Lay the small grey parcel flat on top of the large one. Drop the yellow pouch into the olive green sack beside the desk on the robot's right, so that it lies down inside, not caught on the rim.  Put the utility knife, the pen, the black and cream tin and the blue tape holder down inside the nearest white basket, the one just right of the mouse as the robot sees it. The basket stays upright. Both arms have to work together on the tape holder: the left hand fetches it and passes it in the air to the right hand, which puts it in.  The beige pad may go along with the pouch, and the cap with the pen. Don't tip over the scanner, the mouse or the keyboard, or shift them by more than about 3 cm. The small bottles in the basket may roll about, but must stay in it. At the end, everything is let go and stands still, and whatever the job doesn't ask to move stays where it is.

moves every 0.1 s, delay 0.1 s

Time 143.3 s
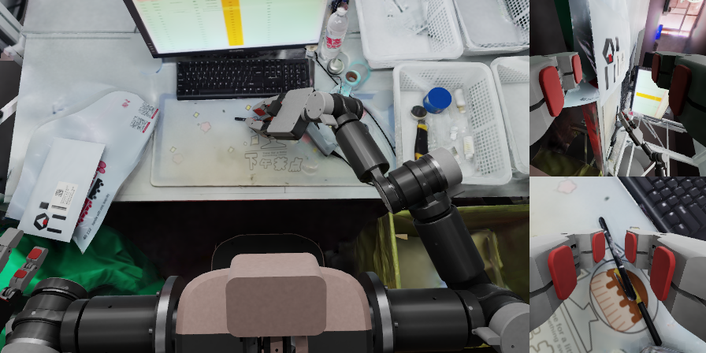C576 R491773369444577531548500588026e562669285 L341751267524532592498406534096e371721196

hold
R500500500500500500505 L500500500500500500506
hold
hold
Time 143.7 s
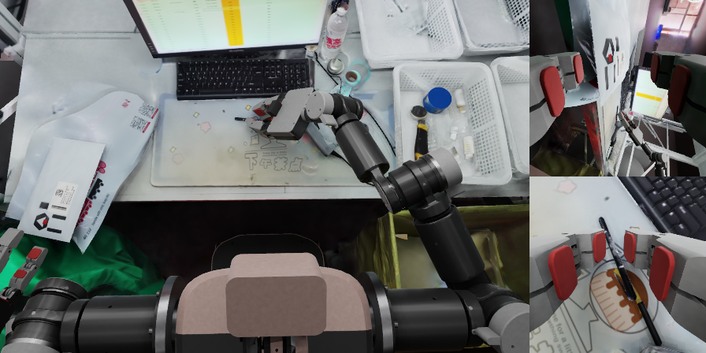C576 R491773369444577531548500588029e562669285 L341751267524532592498406534096e371721196

R500500500499500500505 L500500500500500500506
hold
hold
L500500500500500500506
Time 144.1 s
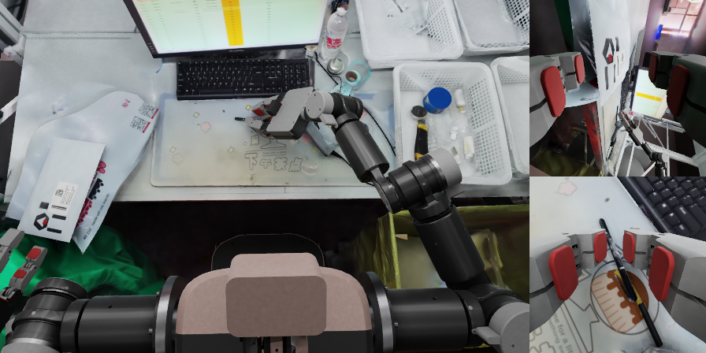C576 R491773369443577530548501588028e562670285 L341751267524532592498406534099e371721196

R500500500500500500505
hold
L500500500500500500506
R500500500500500500505
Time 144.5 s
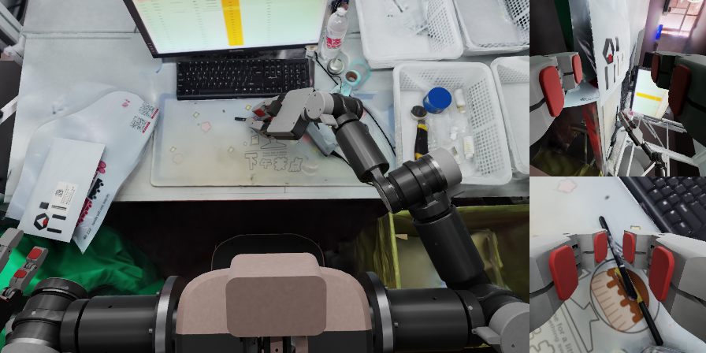C576 R491773369444577530548500588033e562670285 L341751267524532592498406534098e371721196

hold
hold
hold
R500500500500500500505
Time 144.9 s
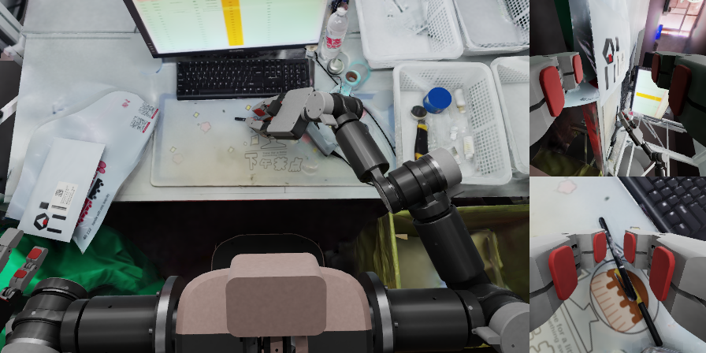C576 R491773369444577530548500588032e562670285 L341751267524532592498406534093e371721196

hold
hold
R499500500500500500505
hold
